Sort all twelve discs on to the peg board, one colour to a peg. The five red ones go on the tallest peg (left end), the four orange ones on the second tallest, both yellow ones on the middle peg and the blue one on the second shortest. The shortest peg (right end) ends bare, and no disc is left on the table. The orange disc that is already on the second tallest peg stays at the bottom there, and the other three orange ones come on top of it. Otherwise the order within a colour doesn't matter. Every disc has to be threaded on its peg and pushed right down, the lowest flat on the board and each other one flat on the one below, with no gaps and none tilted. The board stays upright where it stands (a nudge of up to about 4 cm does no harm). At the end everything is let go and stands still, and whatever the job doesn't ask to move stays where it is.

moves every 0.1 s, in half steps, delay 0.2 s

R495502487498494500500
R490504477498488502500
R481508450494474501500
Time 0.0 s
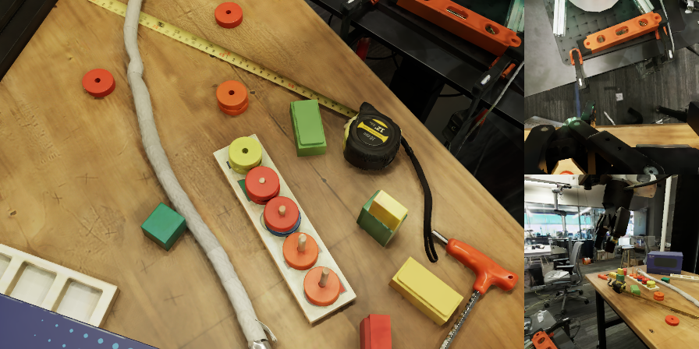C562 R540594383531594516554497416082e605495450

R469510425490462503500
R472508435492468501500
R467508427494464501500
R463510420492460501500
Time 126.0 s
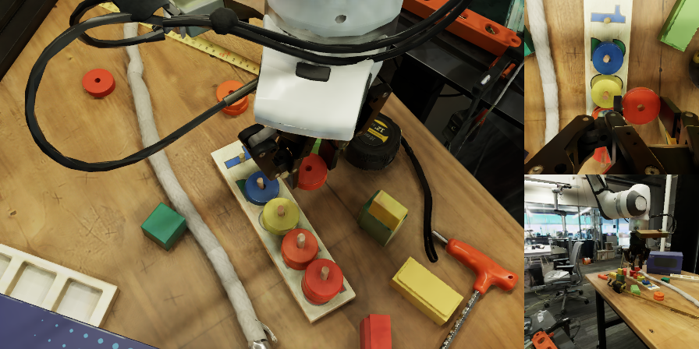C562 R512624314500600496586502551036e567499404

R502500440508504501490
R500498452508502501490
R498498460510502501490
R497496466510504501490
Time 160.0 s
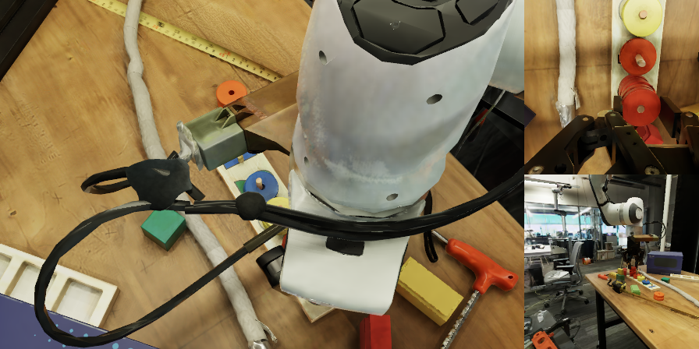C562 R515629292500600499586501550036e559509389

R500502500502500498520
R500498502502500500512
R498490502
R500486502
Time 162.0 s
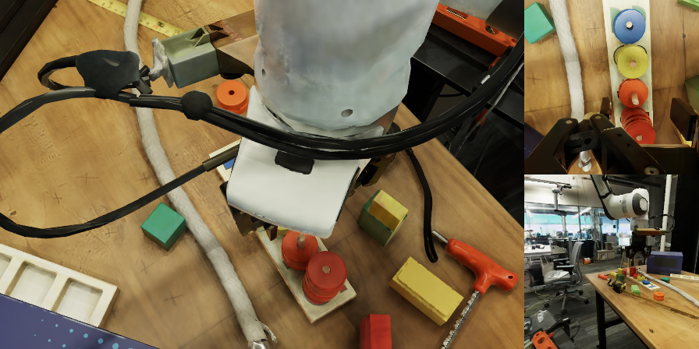C562 R508622305499600503592500539056e562503396

R474502588492522499500
R474502586492522499500
R472502586492522499500
R472502586492522501500
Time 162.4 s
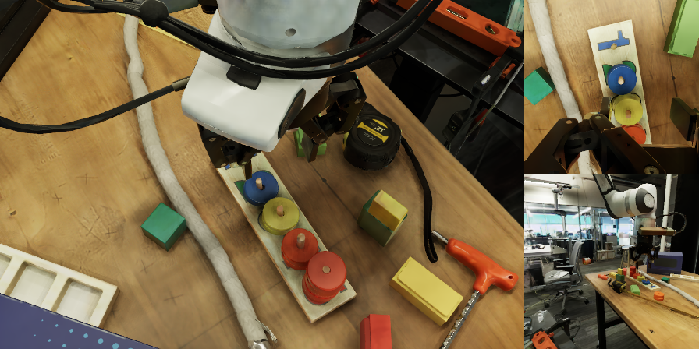C562 R503623319500600504596499529056e564500403

R470502586490522501500
R472502584490522501500
R470508584492522501500
R471512580492522503500
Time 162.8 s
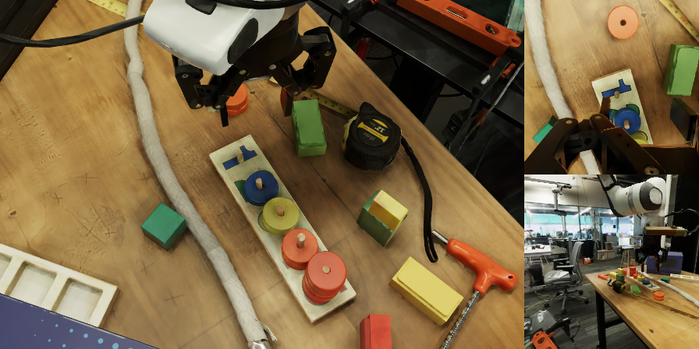C562 R498623333501600504598498518056e565497409

R473516572492520503500
R481516550492516503500
R489528527492510501500
R495536510492506501500
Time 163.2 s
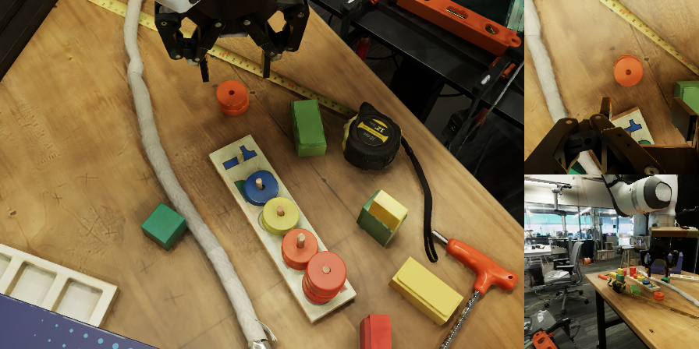C562 R493624346501600504600499508056e567496413

R498542500492502501500
R496544496492502501500
R492542495494500501500
R489538493494500501500
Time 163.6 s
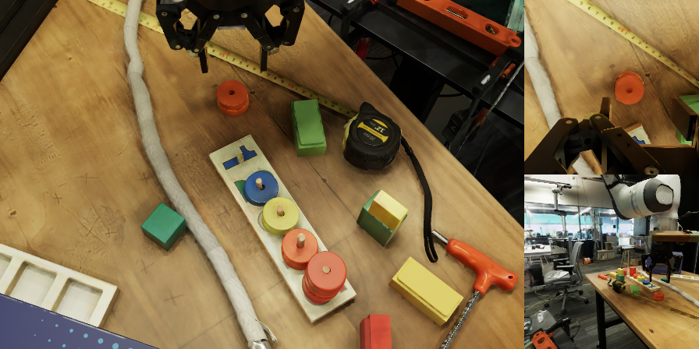C562 R493627350501600503600499505056e567496414

R489534493494500501500
R487534493494500501500
R489534493494500501500
R489534491494500503500
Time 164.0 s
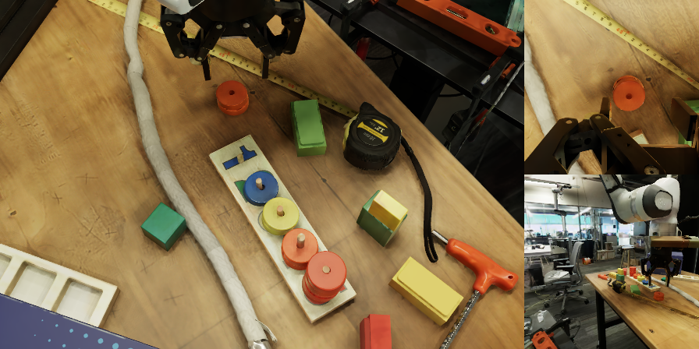C562 R493631350501600503600499505056e565496412

R489530491494500503500
R489524491494500501500
R489518493494500501500
R489514491494500501500
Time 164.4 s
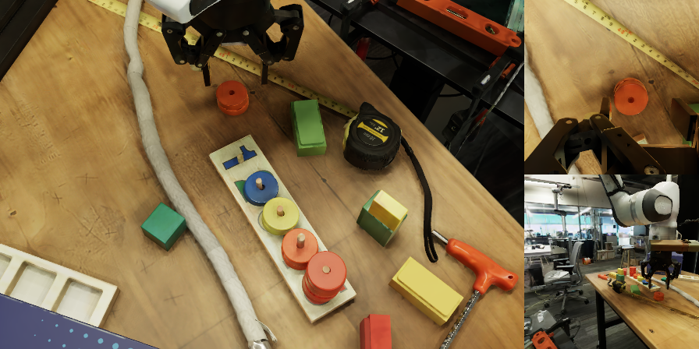C562 R493633350501600503600499505056e564497411

R489514491494500501500
R489514491494500501500
R491514493
R494510495
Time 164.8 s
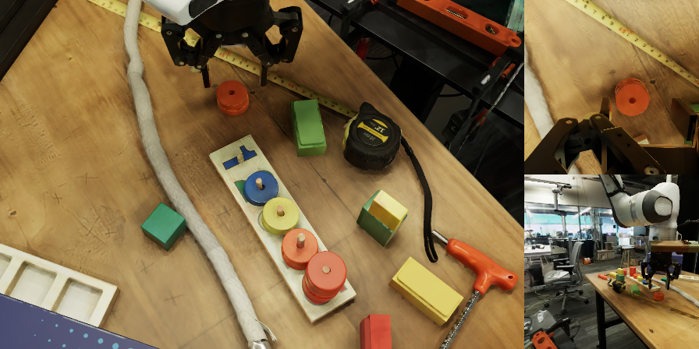C562 R492634350501600502600499504056e563497411

R498506496
R500500496
R502498496
R500496498
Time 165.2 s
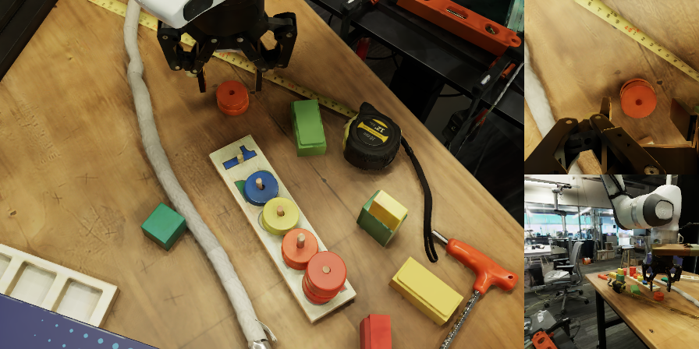C562 R491636350500600500600500504056e562498410

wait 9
R502506502
R504514502
R504520502
R504526502
R502528502
R502528500
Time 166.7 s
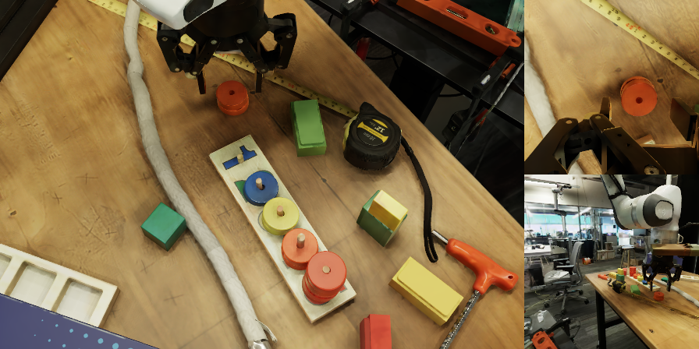C562 R491636349500600500600500505056e562498410

R502524500
R500518500
R500514500
R500512500
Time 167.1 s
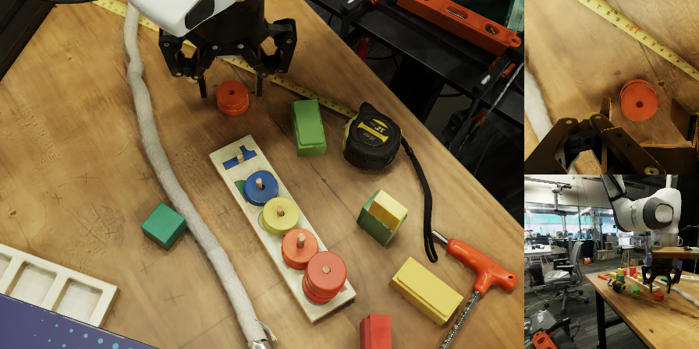C562 R491638350501600500600499505056e561499409

R500512500
R502512500
R502510500500500500489
R502506500500500500489
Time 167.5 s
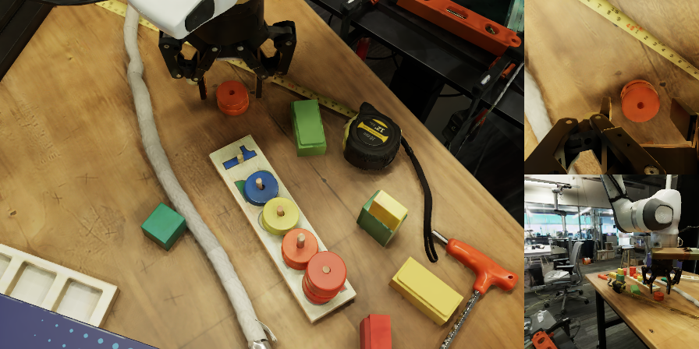C562 R491639349501600500600499505056e560499409

R500500500500500500492
hold
hold
hold
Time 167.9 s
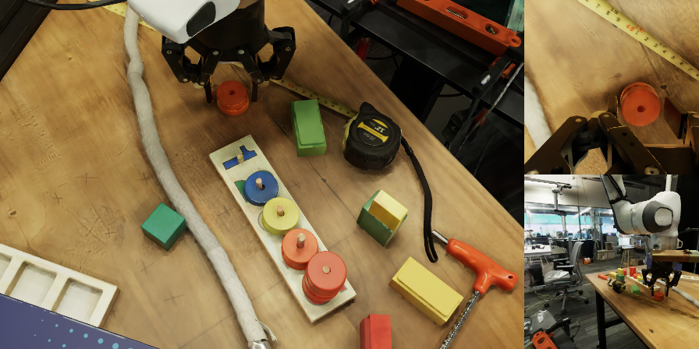C562 R491640350501600500600499505045e560499409

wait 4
R500498500500500502473
R500498500500500502473
R502498500500500500476
R502498500500500500483
R502498500500500500483
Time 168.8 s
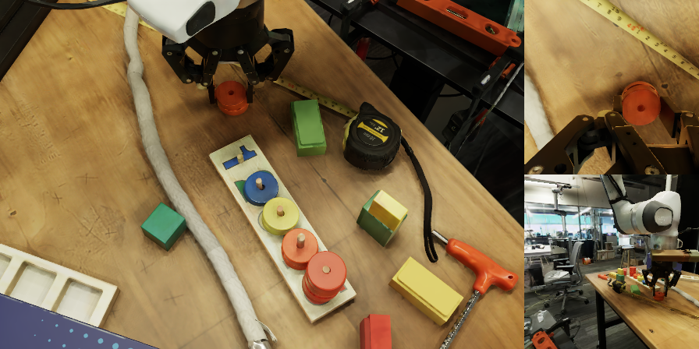C562 R491640349500600500600500505036e560499409

R502498500500500500483
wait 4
R504492502
R506486505
R506478505
R508472505
R506456505
R506444505
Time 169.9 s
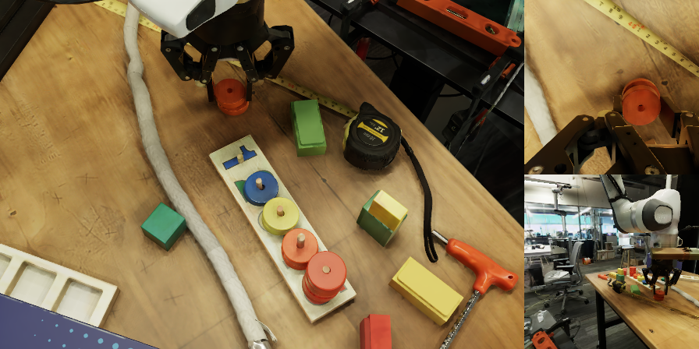C562 R491638349499600499600501505036e561499410

R516432481502490496490
R524426456502480496490
R531444431502474496490
R534468415502472498490
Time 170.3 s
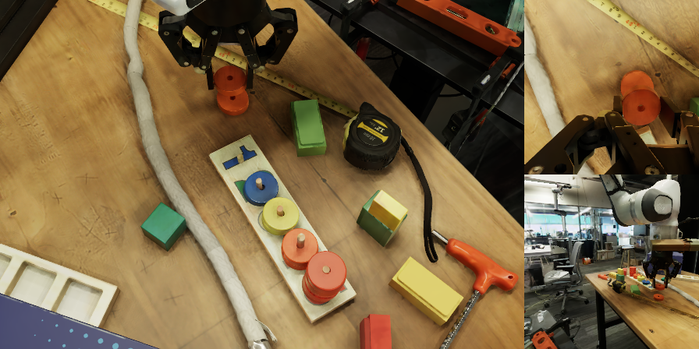C562 R492630348499600499600501507036e565497412

R534490411504472496490
R522504436504480496490
R516510435506480497490
R510514431506478497490
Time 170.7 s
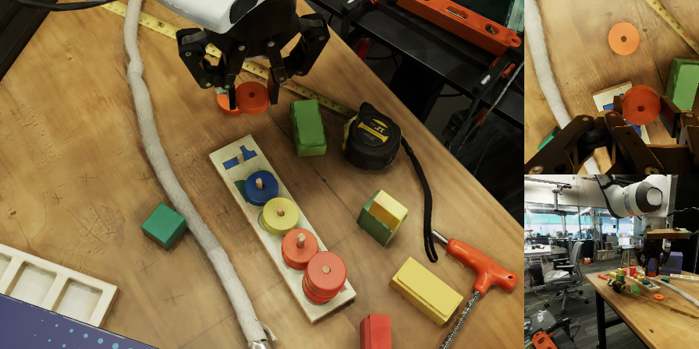C562 R498624336498600497598502520036e568496412

R514514419506474497490
R508514432506480497490
R509514428506480499490
R509514425508478499490
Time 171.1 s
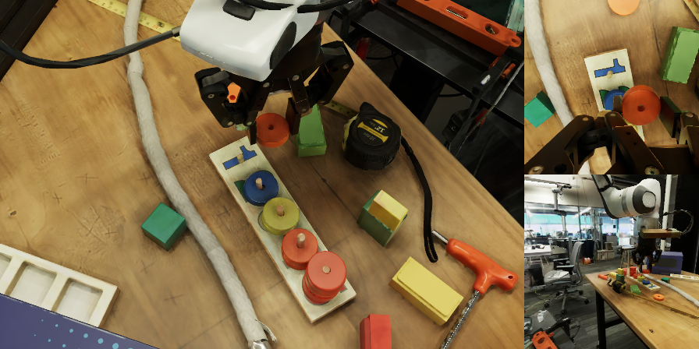C562 R503623325499600497595502530036e567497408

R512514419508476499490
R508514430508480499490
R506514436506482499490
R501516448506484499490
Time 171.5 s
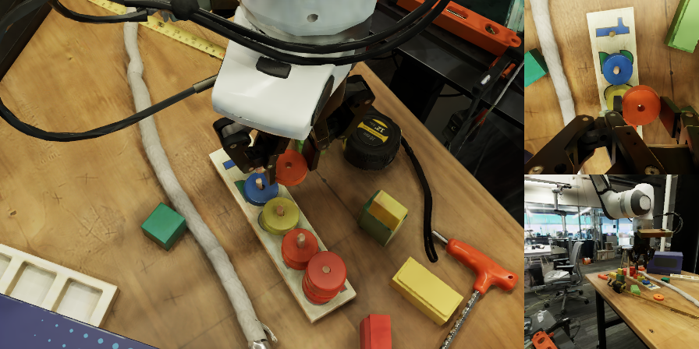C562 R507623315499600497592502540036e565499404

R498514454506486499490
R498514460506488499490
R497514464506490499490
R495514469508490499490
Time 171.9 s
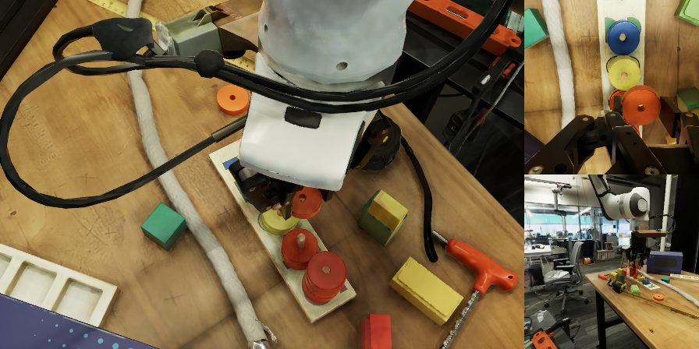C562 R510623307499600497588502547036e563501400

R492514479508492499490
R490520483506494499490
R489524485506496499490
R491528487506498499490
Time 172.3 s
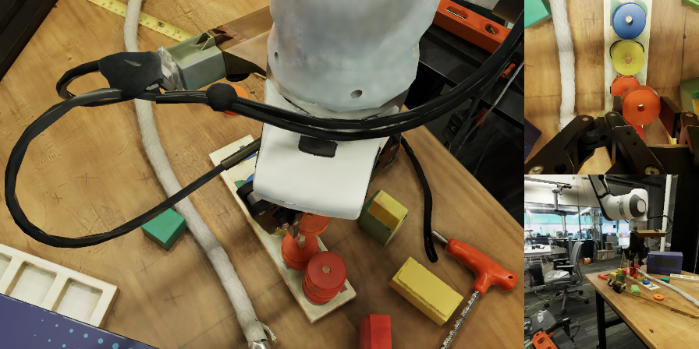C562 R511623303500600497587502550036e563503398

R491530487506498499490
R489524487506498501490
R489520489
R487516491
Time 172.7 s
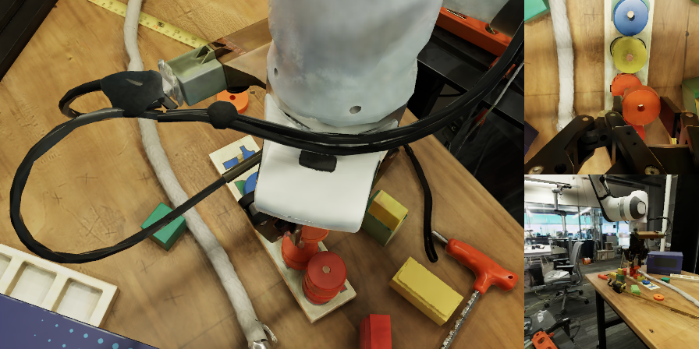C562 R512625302500600498586501551036e562503396

R487514493
R487514493
R487514493
R488514495
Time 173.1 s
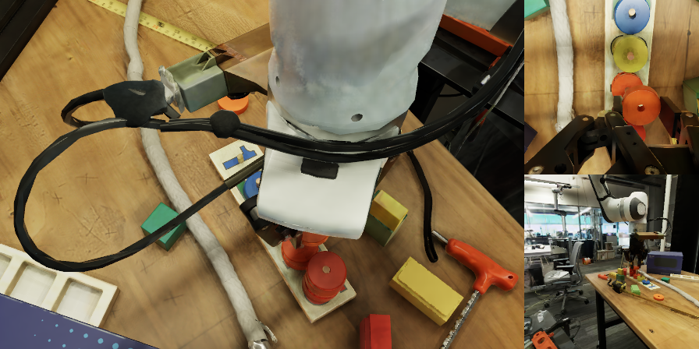C562 R512626302500600498586501551036e561504396

R492510497
R496504500
hold
R500496502
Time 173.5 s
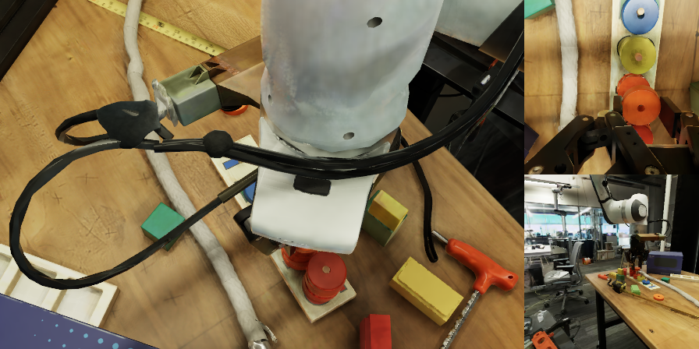C562 R510628301500600500585500552036e560505394

R500496502
R502498504
R502498504
R502498504
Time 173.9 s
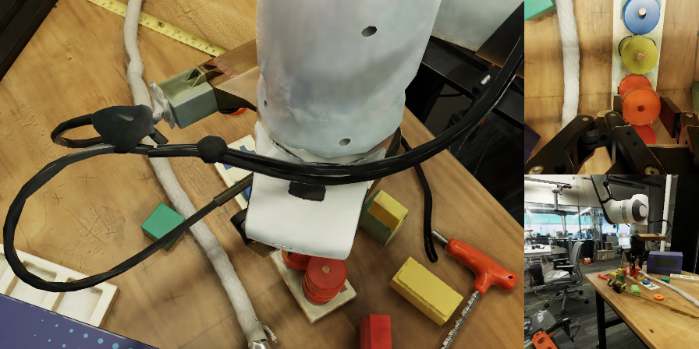C562 R510628301500600500586500551036e559506394

R502498504
R502498504
R502498504
R502498504
R502498504
R502498504
R502498504
R502498504
R502498504
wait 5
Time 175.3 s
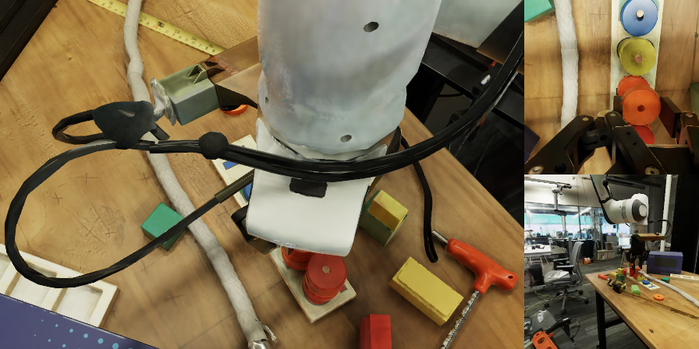C562 R510628301500600500586500551036e560506394

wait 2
R500504498
R500506498
R500506498
R498506498
R498506496
R498506496
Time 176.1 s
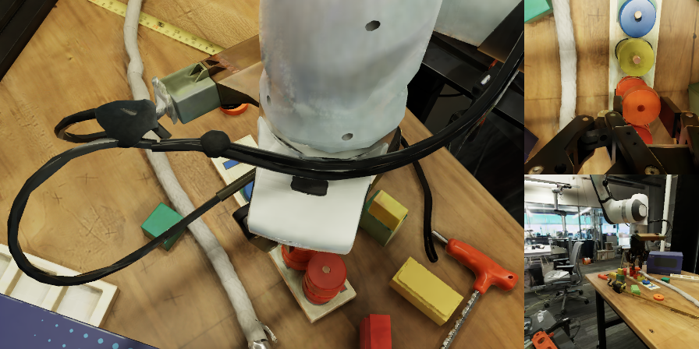C562 R510628302500600501586500551036e560505394

R498506496
R498506496
R499506494
R497506494
R497506494
R497508494
R498508496
R498508496
R498506498
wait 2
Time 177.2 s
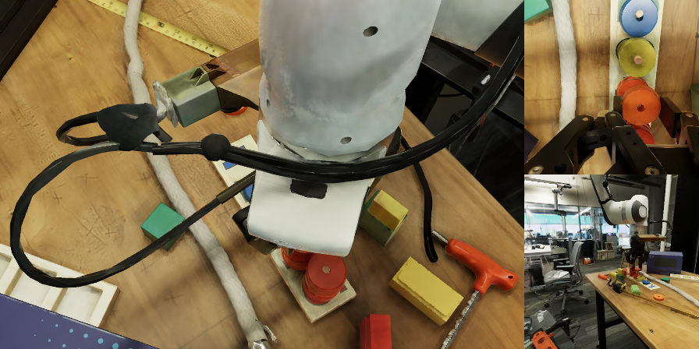C562 R510629301500600500586500551036e560506394

R500500498
R500502498
hold
R500506500
R498508500
R500514500
R500518500
R500524500
R500526502
R500524502
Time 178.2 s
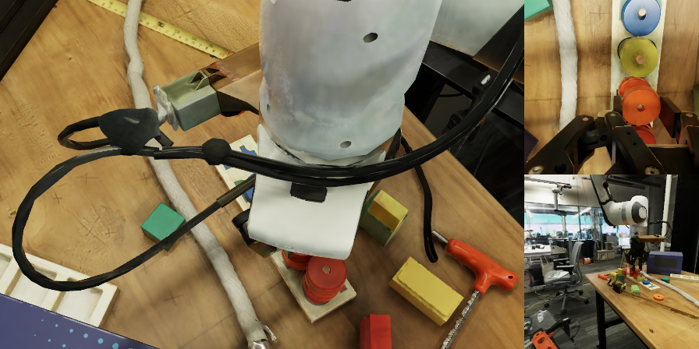C562 R510630301500600500586500551036e559506393

R500520502
R502514502
R502506502
hold
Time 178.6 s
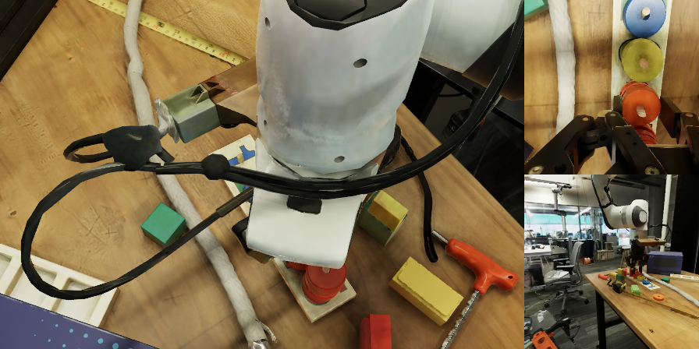C562 R510634301500600500586500551036e558508392

hold
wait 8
R502502502500500500521
R502502502500500500521
R502502502500500498520
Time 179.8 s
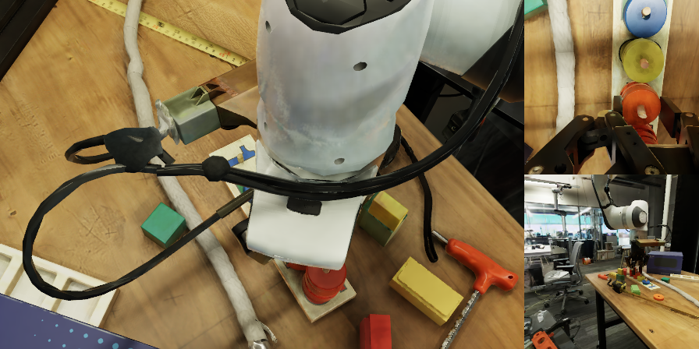C562 R510634301500600500586500551036e558508392

R500498500500500500512
R496494496
R496492496
R496492496
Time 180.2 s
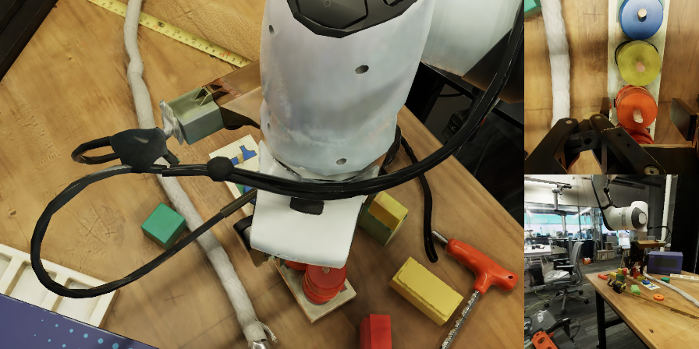C562 R510635302500600500586500551056e558508392

R496494496
R496494496
R498494498
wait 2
R502488502
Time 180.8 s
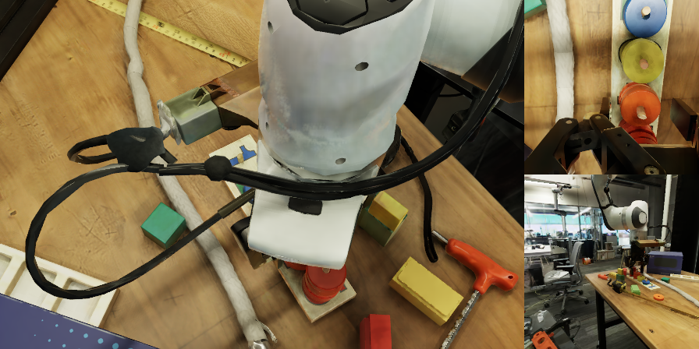C562 R510635301500600500586501551056e558508392

R502478502
R501450506502504498500
R501424510502508498500
R492430539502516498500
R486446567502522496500
